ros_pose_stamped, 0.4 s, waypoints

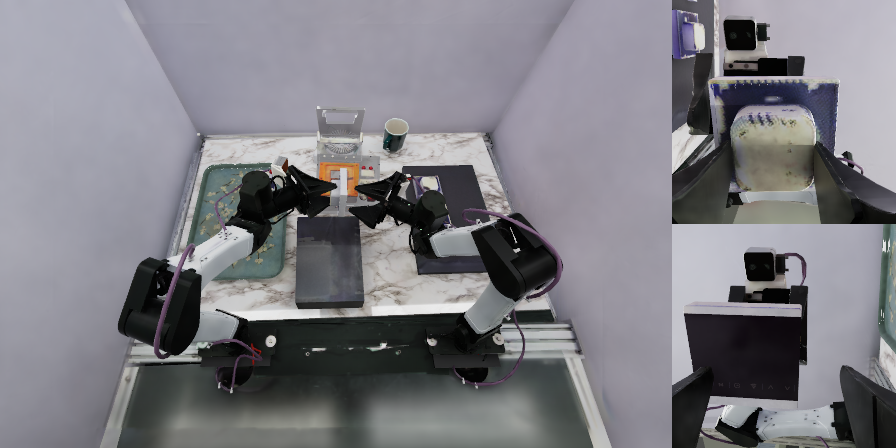R 323 -18 215, 49 86 9, -6 13 -99, 88. L 322 55 248, 54 -84 -10, 9 -6 99, 52. Camera -111 45 851, 49 -1 -87, -1 -100 0
right_pose: {position: {x: 0.3234, y: -0.0180, z: 0.2149}, orientation: {x: -0.642, y: 0.212, z: -0.147, w: 0.722}}
right_gripper: {position: 0.0879}
left_pose: {position: {x: 0.3218, y: 0.0550, z: 0.2480}, orientation: {x: 0.708, y: 0.225, z: 0.174, w: 0.646}}
left_gripper: {position: 0.0523}

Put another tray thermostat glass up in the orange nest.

right_pose: {position: {x: 0.3372, y: -0.0106, z: 0.2518}, orientation: {x: -0.615, y: 0.226, z: -0.175, w: 0.735}}
right_gripper: {position: 0.0880}
left_pose: {position: {x: 0.3347, y: 0.0519, z: 0.2759}, orientation: {x: 0.679, y: 0.229, z: 0.214, w: 0.664}}
left_gripper: {position: 0.0316}
